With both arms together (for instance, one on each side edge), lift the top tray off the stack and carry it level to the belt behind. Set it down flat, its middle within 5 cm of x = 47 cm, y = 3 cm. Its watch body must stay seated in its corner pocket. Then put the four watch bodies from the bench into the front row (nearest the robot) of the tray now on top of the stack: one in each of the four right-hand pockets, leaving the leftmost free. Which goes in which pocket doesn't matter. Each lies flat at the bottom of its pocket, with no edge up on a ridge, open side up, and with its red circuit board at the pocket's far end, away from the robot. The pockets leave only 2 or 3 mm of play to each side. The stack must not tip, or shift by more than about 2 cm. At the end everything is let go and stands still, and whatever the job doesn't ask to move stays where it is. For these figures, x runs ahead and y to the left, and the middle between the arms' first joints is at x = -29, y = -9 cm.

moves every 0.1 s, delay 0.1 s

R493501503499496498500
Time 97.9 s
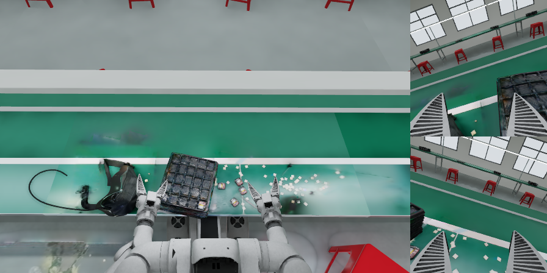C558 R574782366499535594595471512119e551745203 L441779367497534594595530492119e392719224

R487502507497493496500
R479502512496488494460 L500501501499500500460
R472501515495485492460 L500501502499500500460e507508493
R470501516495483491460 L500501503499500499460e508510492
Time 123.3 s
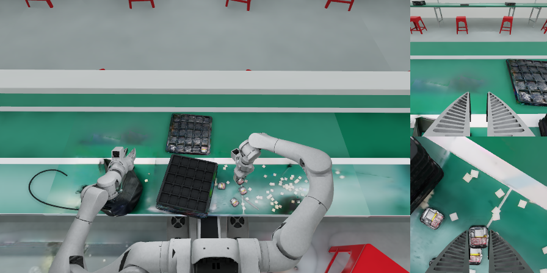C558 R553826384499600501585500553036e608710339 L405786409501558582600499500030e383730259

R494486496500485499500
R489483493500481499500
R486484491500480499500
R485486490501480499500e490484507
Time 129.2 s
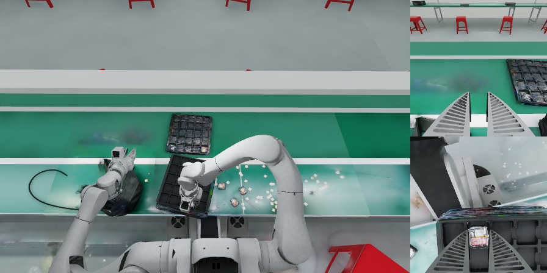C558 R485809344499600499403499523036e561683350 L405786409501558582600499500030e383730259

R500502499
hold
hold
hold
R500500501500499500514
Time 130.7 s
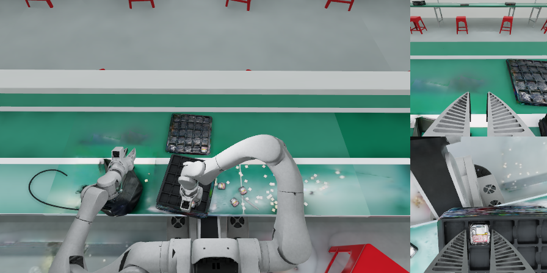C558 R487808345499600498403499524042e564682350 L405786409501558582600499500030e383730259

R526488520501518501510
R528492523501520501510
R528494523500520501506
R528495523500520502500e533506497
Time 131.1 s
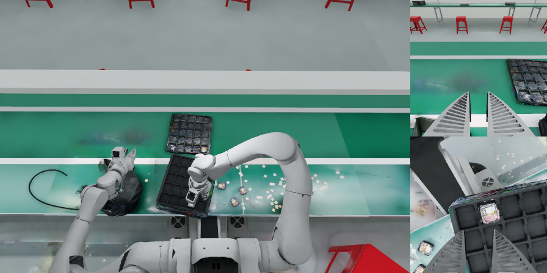C558 R496805352498600499411499545050e573680349 L405786409501558582600499500030e383730259

R528496523500520502496e533508496
R528498520499521502500
R528499520499521501500
R528499520499520501500
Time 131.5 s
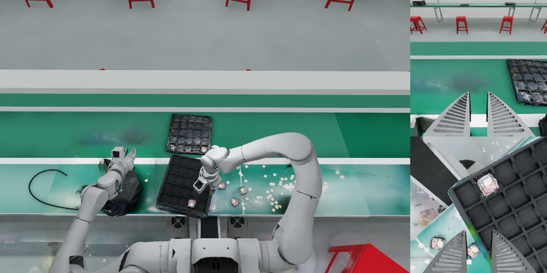C558 R509803363496600500429497570046e587682347 L405786409501558582600499500030e383730259

R528500521499520501500
R528500522500520502500
R528503522500521502500e525516493
R528507521499521501500e522519494
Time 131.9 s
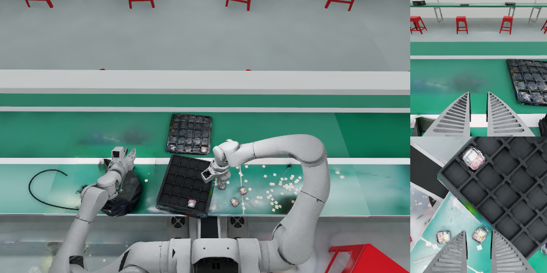C558 R519803371494600501447496585046e595684345 L405786409501558582600499500030e383730259

R523517517498521501500
R517524514498520502500
R508530506498519502500
R502530501498518501500
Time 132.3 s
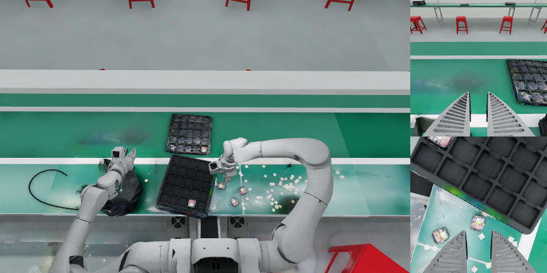C558 R527810378492600501472497596046e600692344 L405786409501558582600499500030e383730259

R500524497498513500500
R500520497499510500500
R499517497499509500500
R500515497499508500500
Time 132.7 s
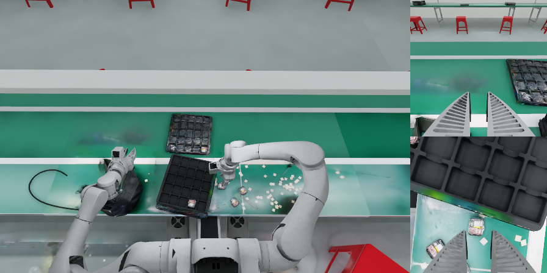C558 R527820379491600501491498600046e599702345 L405786409501558582600499500030e383730259

R500512498499506500500e500516500
R500510497499505500500
R501509498499505500500
R501507498499504500500
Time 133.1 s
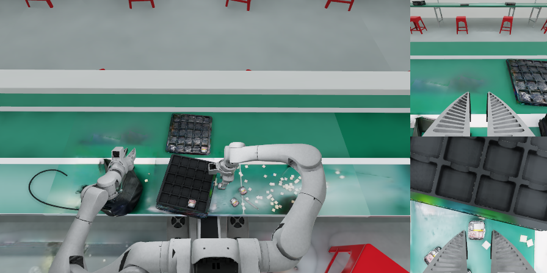C558 R527823379491600502497498600046e599707345 L405786409501558582600499500030e383730259

R501506499499504500500
R500505498499504500500
R500505498499504500500e499499501
R500505498e499497501
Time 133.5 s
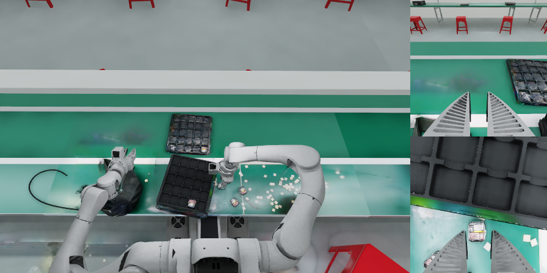C558 R527826378491600501503499600046e598709345 L405786409501558582600499500030e383730259

R499500502
R498498502
R499498501
R499498500
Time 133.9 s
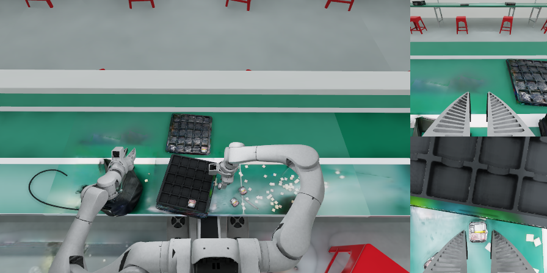C558 R527827378491600501504500600046e598709345 L405786409501558582600499500030e383730259

R499498500
R499498500
hold
hold
hold
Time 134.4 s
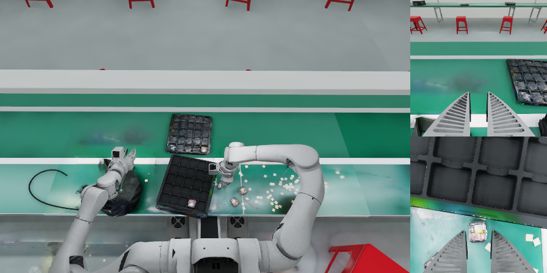C558 R527827378491600501504499600046e598709345 L405787409501558582600499500030e383730259

hold
R499503500
R499507500
R499509499
R500511498
R500510499
R500509500
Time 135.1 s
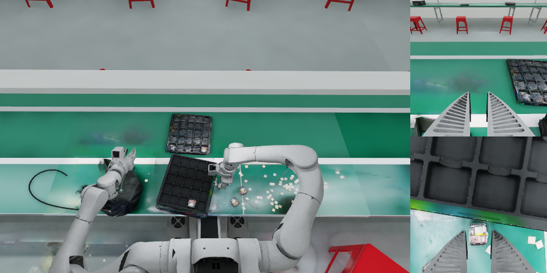C558 R526829378490600501504500600046e597710345 L405787409501558582600499500030e383730259

R500507501
R501506501
R501504501
R501503501e500496501
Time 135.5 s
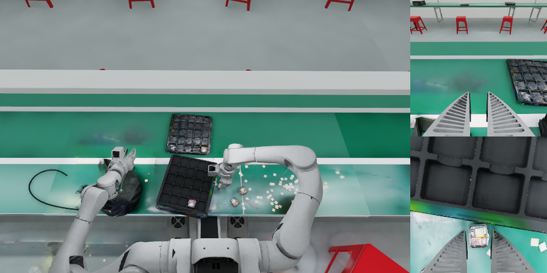C558 R526831378490600500504500600046e597711345 L405787409501558582600499500030e383730259

R501503501501501500495e500495501
R499500503501501501495
R500500501500500500492
R501500500500500500492
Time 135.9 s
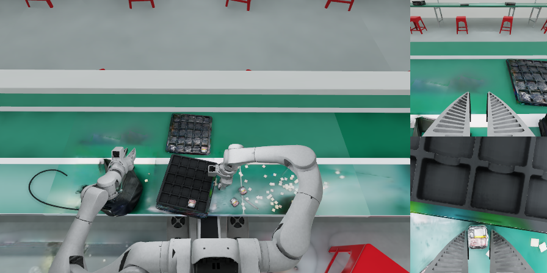C558 R526831378490599501505500600038e597710346 L405787409501558582600499500030e383730259

R502501501500500500492
R501501501500500500492
R500500500500500500495
R501500500500500500495
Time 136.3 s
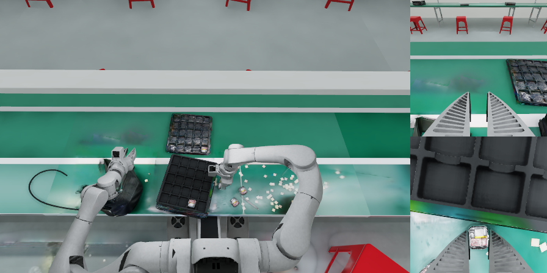C558 R526831378490599501504500600036e597710346 L405787409501558582600499500030e383730259

R501496500500500500506
R501493500
R501487499
R501483497
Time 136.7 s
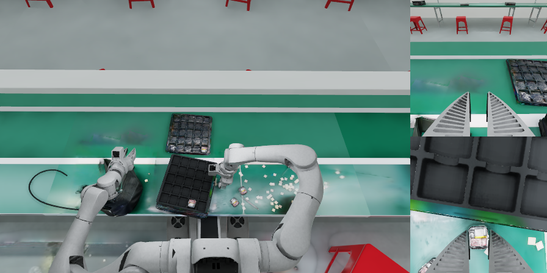C558 R526830379490599502504499600036e597709345 L405787409501558582600499500030e383730259

R501488497
R500495497
R500498497
R500499497
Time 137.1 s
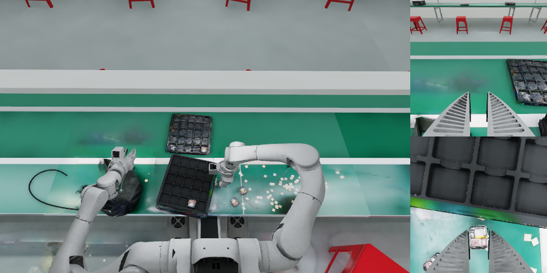C558 R527826379490599502504499600036e598707345 L405787409501558582600499500030e383730259

R500499497
R500499497
R499499497
hold
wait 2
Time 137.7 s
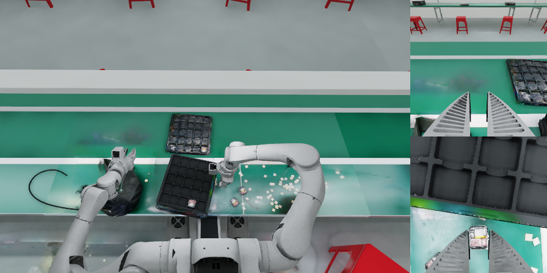C558 R527826378490599501505499600036e598706345 L405787409501558582600499500030e383730259

R500495499500497500500
R500489499500493499500
R498480499501487499500
R494473496502482500500
R491469494502479500500
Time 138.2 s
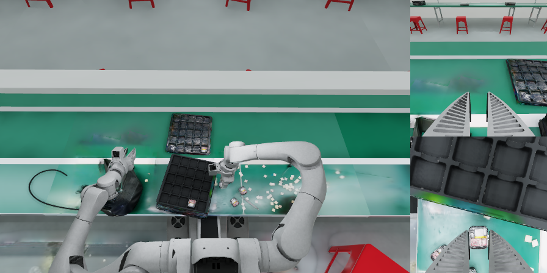C558 R527821376491600499492501600036e598701345 L405787409501558582600499500030e383730259

R490469493502479500500
R489470491501479500500
R489471489501480500500
R486475487501480500500e497483498
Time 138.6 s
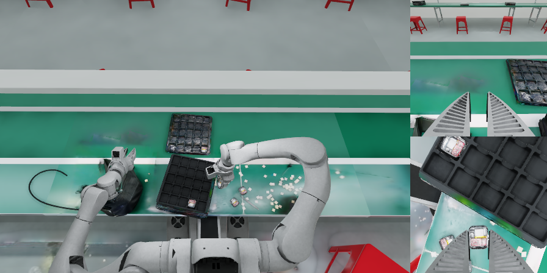C558 R523809371492600497464500593036e597690345 L405787409501558582600499500030e383730259

R484479484501479500500e495487499
R481484480501479500500
R480487479501479500500
R479492478500479500500
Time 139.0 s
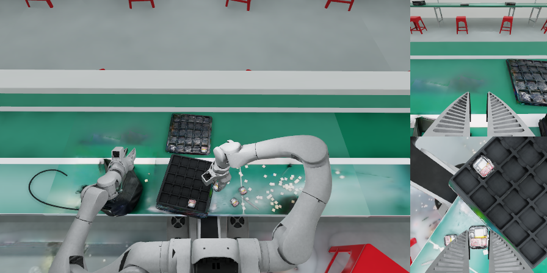C558 R516801363494600495440500580036e595684344 L405787409501558582600499500030e383730259

R478495477500478500500
R477499476500478500500
R477502476500479501500e484505507
R478505476499479501500e484509507
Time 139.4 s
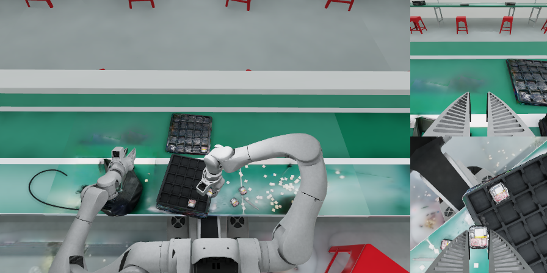C558 R507799354495600494419500559036e589681346 L405787409501558582600499500030e383730259

R482508475498481500500
R487506483499487500500
R489507489500490500500
R490509491500490501500
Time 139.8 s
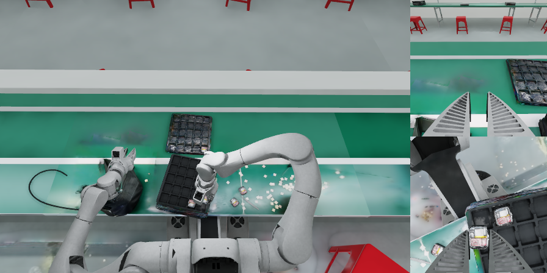C558 R501801346497600492408500540036e583683348 L405787409501558582600499500030e383730259

R491509491499490501500
R492508492499492501500
R495507494500494500500
R497506496500496500500
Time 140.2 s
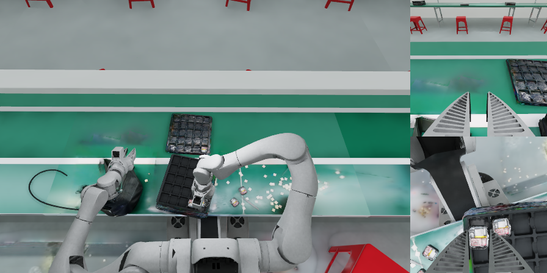C558 R498803342497600491404499529036e580684349 L405787409501558582600499500030e383730259

R498506498500497500500
R498507499500497500500
R498508499500497500500
R498508499499497500500
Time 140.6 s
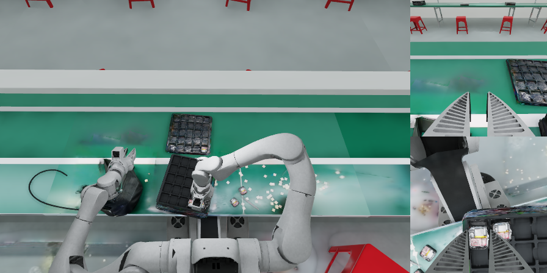C558 R498805341497600491403500526036e578685350 L405787409501558582600499500030e383730259

R498507499e501509502
R499505499
R499503500
R499501501
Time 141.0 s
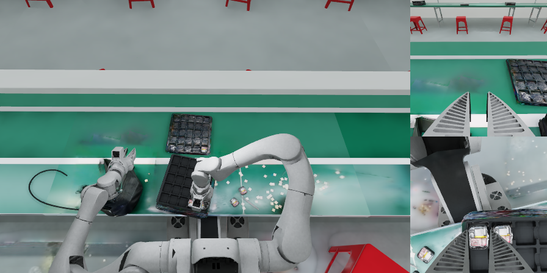C558 R497807340498599490403500524036e578687350 L405787409501558582600499500030e383730259

R499501502
R499501502
R499501502
hold
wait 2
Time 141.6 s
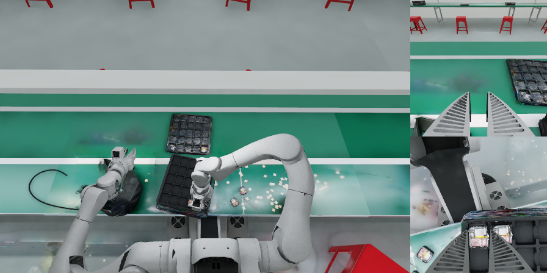C558 R497807341498599490403500524036e578688350 L405787409501558582600499500030e383730259

hold
R500502500
R501504500
R501506500
R500507500
R499506500
R500504500
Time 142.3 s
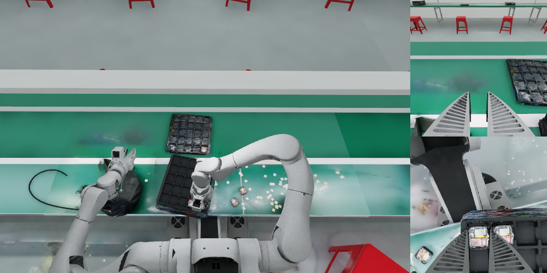C558 R497809341498599490403500523036e578689351 L405787409501558582600499500030e383730259

R500503500
hold
hold
hold
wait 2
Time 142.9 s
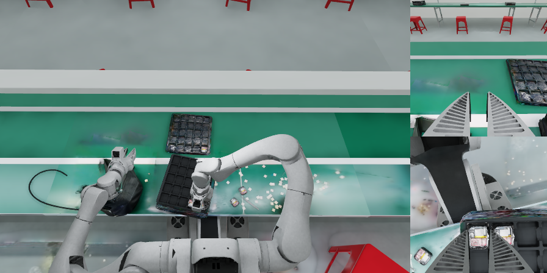C558 R497810341498599490403500523036e578689351 L405787409501558582600499500030e383730259

hold
hold
R500500500501499501514
R500500500500499501506
hold
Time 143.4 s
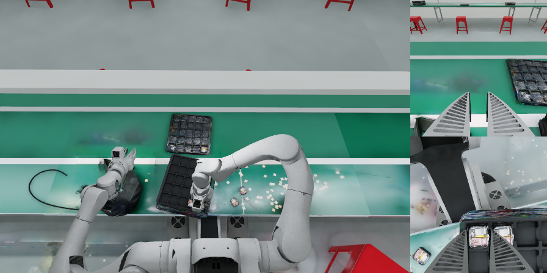C558 R497810341497600491403499523045e578689351 L405787409501558582600499500030e383730259

hold
hold
hold
hold
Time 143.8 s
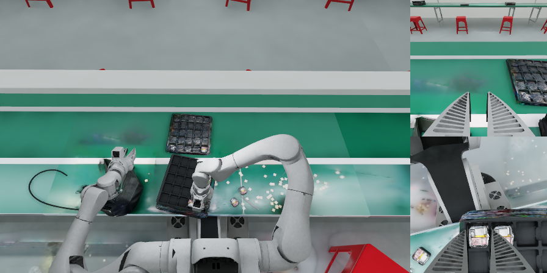C558 R497810341497599490403499523042e578689351 L405787409501558582600499500030e383730259

R502495500
R503491500
R511486503501504499500
R519482504502507498500
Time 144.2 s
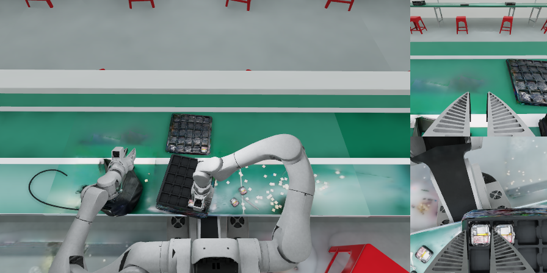C558 R499808341497599490403500523042e580688350 L405787409501558582600499500030e383730259

R527486508503510498510
R531491509503511498510
R531498510503512498506
R530502510503512499500e527503491
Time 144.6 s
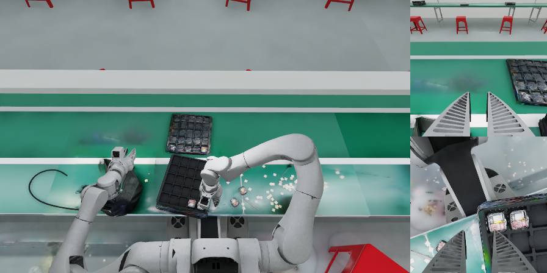C558 R510804344500600494407502535050e588683347 L405787409501558582600499500030e383730259

R530507509503512499500e526508492
R530512508502512499500
R528516508503512499500
R526517509503511499500
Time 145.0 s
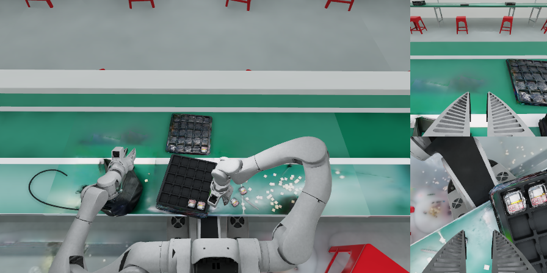C558 R522808347501600497414503550050e597685344 L405787409501558582600499500030e383730259

R525519508503511499500
R524520508503512499500
R523521507503511499500
R520519506503509499500
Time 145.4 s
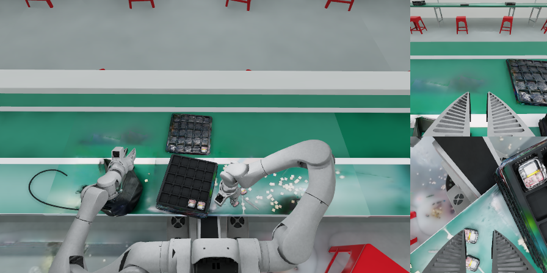C558 R533815351503600501423502564050e602689342 L405787409501558582600499500030e383730259

R514514504502507499500
R510512503502506500500e507515498
R508513502502505500500e506516498
R507512501501505500500
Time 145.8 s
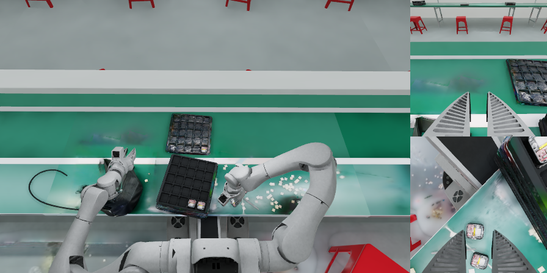C558 R539821353504600503429501571050e605693340 L405787409501558582600499500030e383730259

R506510501501504500500
R505508502501503500500
R504506502501503499500
R503506503
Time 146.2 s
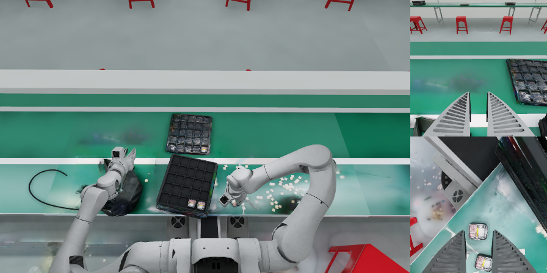C558 R541824353505600504433500574050e607696340 L405787409501558582600499500030e383730259

R501506502501502500500
R501506502
R502506501501503500500
R502505501
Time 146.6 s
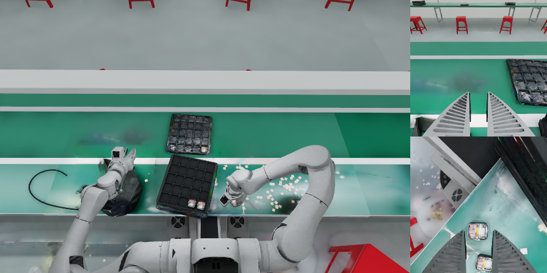C558 R542826354505600505434500575050e606698340 L405787409501558582600499500030e383730259

R500502500
hold
hold
hold
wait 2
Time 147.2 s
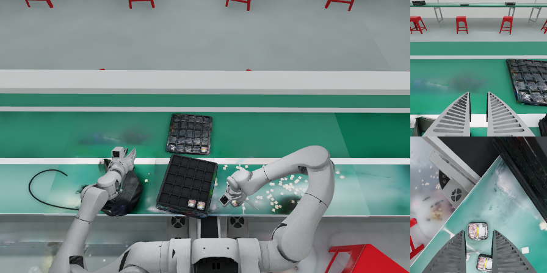C558 R542827354505600505435499576050e606699340 L405787409501558582600499500030e383730259

hold
R500504500500501500500
R501507500500503500500
R501508500
R501509500
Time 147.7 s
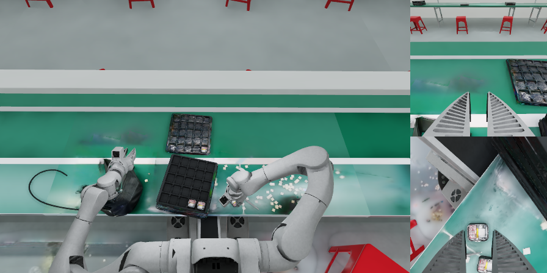C558 R542829354505600505437499578050e606701341 L405787409501558582600499500030e383730259

R501508501
R501506501
R501505501
R501504502
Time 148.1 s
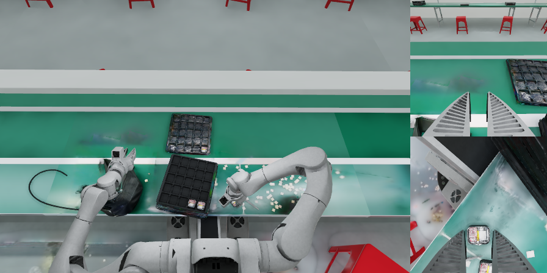C558 R542831353505600505438500578050e606703341 L405787409501558582600499500030e383730259

R501502502
R500501502
R500501502500499500495
R500501502500499500495
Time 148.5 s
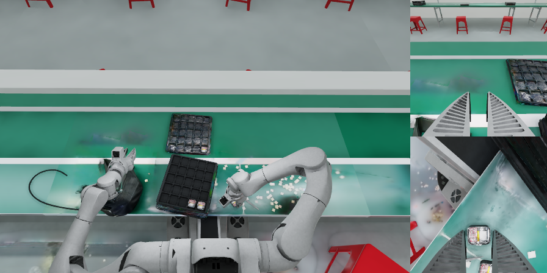C558 R542832354506600505438500579050e606703341 L405787409501558582600499500030e383730259

R499501501500499500492
R500500500500500500492
R500500500500500500492
R500500500500500500492
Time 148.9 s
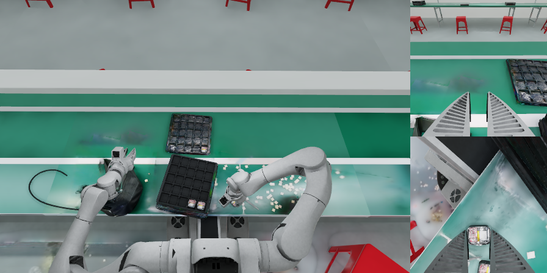C558 R542832354506600505438499578041e606703341 L405787409501558582600499500030e383730259

R500500500500500500495
R500500500500500500495
R500496499500500500506
R500492499
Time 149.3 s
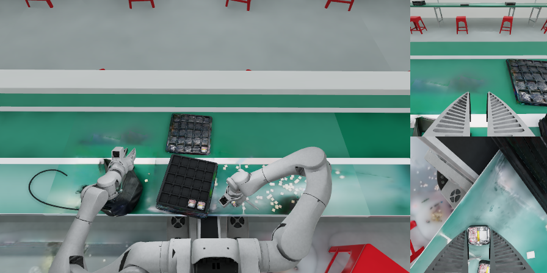C558 R542832354506600505438500578041e606703341 L405787409501558582600499500030e383730259

R499486500
R498482501
R500487501
R501494501
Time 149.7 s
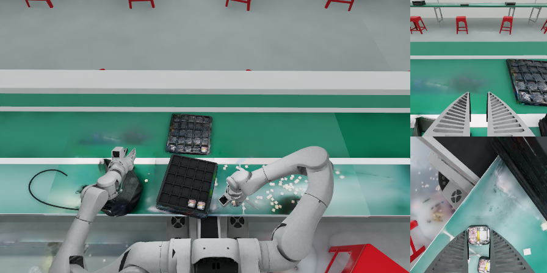C558 R542828354505600505437499578041e606701341 L405787409501558582600499500030e383730259

R501498500
R501498500
R501498500
hold
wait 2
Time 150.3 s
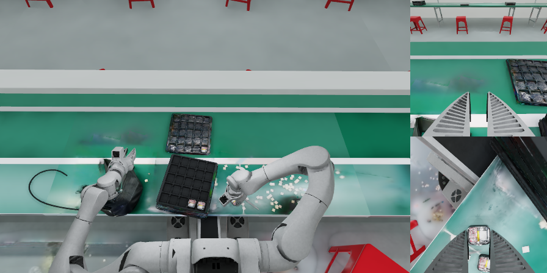C558 R542827354506600505437499578041e606699340 L405787409501558582600499500030e383730259

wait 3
R498495499500496500500
R497490499499492500500
R490484500499486501500
R484479501500481501500
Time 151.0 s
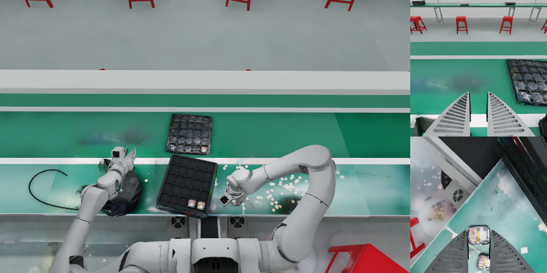C558 R541824353505600504432501574041e606696340 L405787409501558582600499500030e383730259

R480479501500479501500
R479480501499479500500
R479481501499479500500
R477481503500479501500
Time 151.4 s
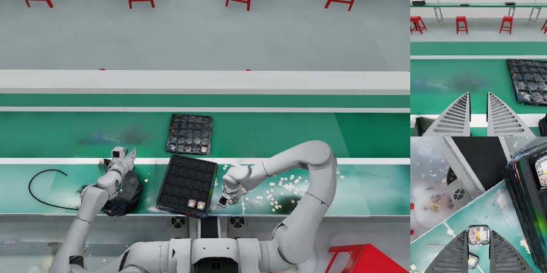C558 R534816351504600503415501552041e603687341 L405787409501558582600499500030e383730259

R476483502500479501500
R476484502500480500500e490495504
R476486502500480500500e488498506
R476490499499480501500
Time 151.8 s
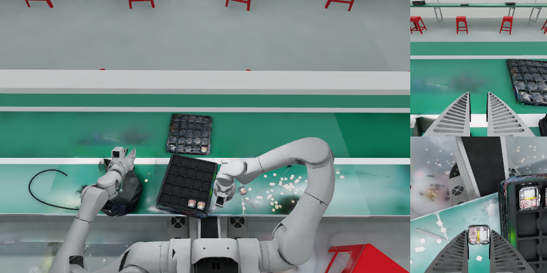C558 R523808352502600504403501523041e598683343 L405787409501558582600499500030e383730259

R474492498499479501500
R474492500500479500500
R474494500500479500500
R473496499499479500500
